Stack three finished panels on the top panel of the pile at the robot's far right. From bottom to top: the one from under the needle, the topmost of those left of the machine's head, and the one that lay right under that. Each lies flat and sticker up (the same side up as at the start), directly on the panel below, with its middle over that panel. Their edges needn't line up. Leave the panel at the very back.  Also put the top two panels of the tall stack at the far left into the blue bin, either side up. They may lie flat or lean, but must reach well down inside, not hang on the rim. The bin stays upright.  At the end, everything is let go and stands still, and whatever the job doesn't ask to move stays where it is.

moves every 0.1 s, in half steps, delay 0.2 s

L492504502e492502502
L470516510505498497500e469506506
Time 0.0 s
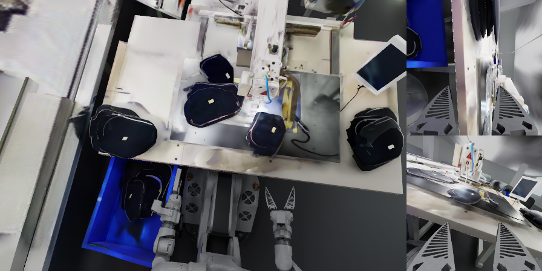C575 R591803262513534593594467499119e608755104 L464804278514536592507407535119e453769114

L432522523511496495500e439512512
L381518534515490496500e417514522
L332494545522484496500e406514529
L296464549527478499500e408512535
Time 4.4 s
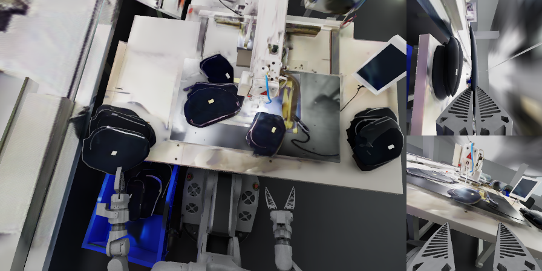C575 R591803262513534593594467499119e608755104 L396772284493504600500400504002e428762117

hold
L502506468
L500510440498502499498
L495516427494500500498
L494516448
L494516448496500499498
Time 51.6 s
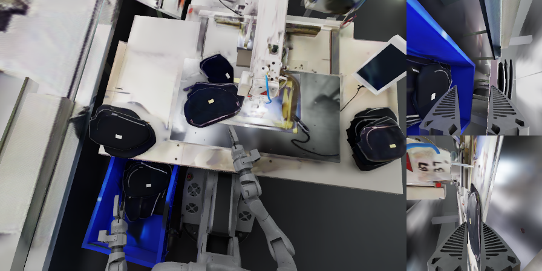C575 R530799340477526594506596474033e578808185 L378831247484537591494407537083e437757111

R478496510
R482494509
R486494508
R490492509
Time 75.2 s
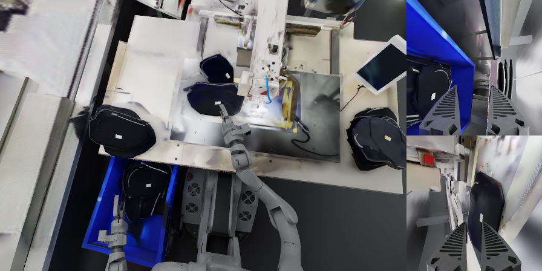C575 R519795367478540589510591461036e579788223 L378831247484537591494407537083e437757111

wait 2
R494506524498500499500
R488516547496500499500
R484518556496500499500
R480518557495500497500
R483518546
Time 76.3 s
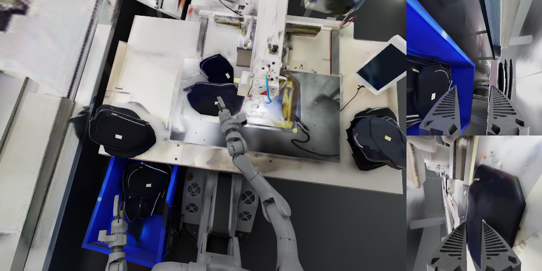C575 R516802381479545587511589457036e569781231 L378831247484537591494407537083e437757111

R497532497
R498528492
R500524485
R507522457
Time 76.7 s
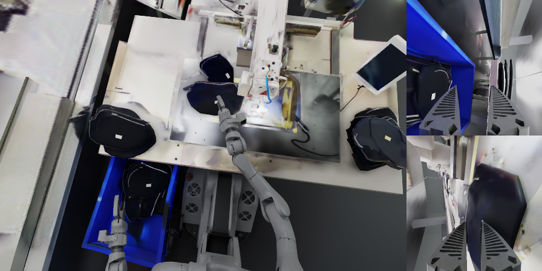C575 R516803383479543588511590459036e569781230 L378831247484537591494407537083e437757111

R515524432
R514526446
R516526446498500501500e523540456
R520526430e529546445
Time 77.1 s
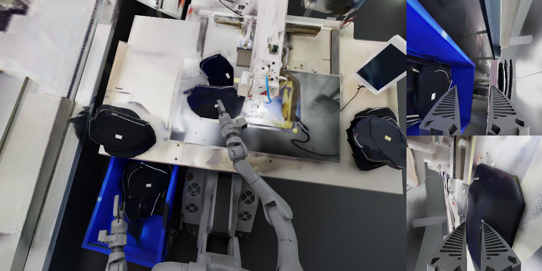C575 R517802376478542588511591459036e573785226 L378831247484537591494407537083e437757111

R516528444
R516528444498502501500
R523526432
R516526446
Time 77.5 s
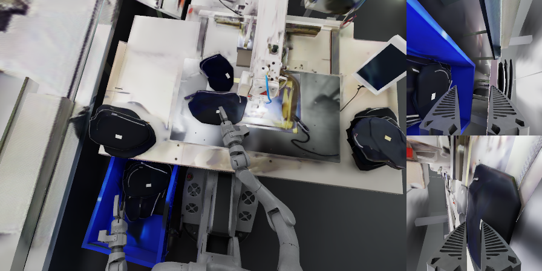C575 R519803366478541589511591461035e578792219 L378831247484537591494407537083e437757111

R516528444
R520526430498500499500
R516526446
R518526445
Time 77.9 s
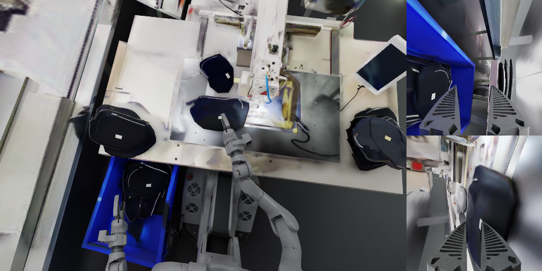C575 R522802355478539589510592462035e583796211 L378831247484537591494407537084e437757111

R521524432498500501500
R516526446
R518526445
R521522432e539506452
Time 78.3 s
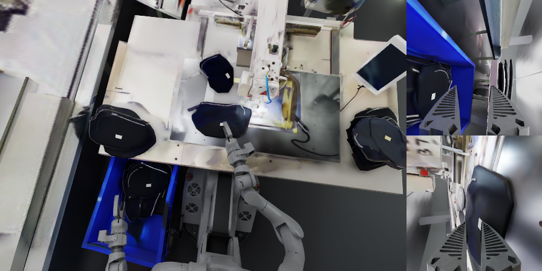C575 R524803344477538590510593464035e589799202 L378831247484537591494407537084e437757111

R516524446e534502464
R516524446498500499500
R519522433
R515514448
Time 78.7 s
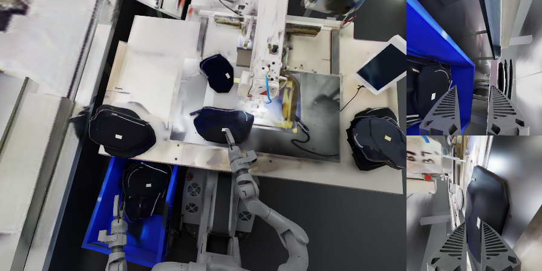C575 R527804334477538590510593464035e595801195 L378831247484537591494407537084e437757111

R514514446500502500500
R520512435
R513514449
R508488469
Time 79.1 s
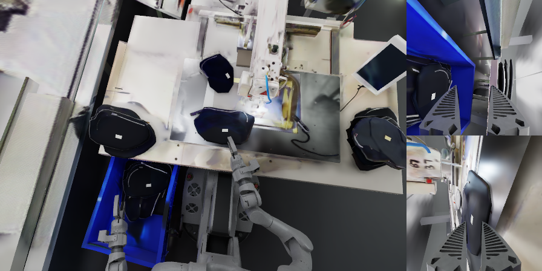C575 R530805323478537590510593464036e599801187 L378831247484537591494407537084e437757111

R509458479
R511456466504500501500e527488486
R519464454509500502500e537486461
R521494438509500502500
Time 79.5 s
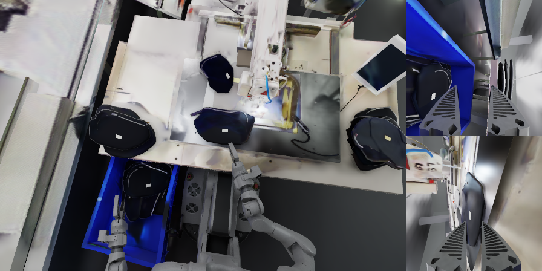C575 R531801316478538590509593464036e603800181 L378831247484537591494407537084e437757111

R521512438509500502500
R519518447
R516524458502502499500
R512520468
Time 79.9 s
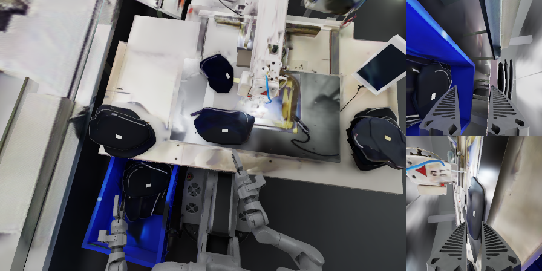C575 R534798305476531592508595470036e610798171 L378831247484537591494407537084e437757111

R509524471502500499500
R506518478
R505520480
R504516484
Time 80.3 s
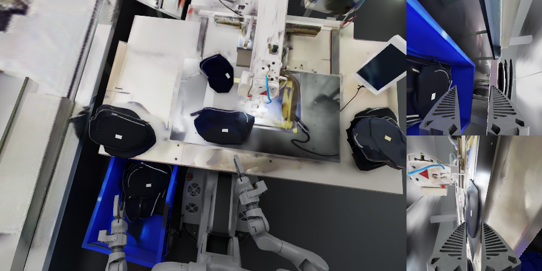C575 R536801300477528593508596473036e613795163 L378831247484537591494407537084e437757111

R503512487500500500500
R503512487
R503512487
R503512487501500502500
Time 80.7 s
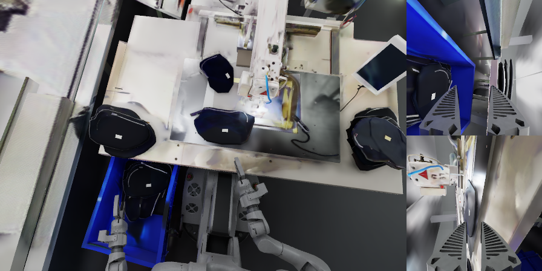C575 R537803297477528593508596473036e614794160 L378831247484537591494407537084e437757111

R501510489
R500510494
R501506498
R501504498
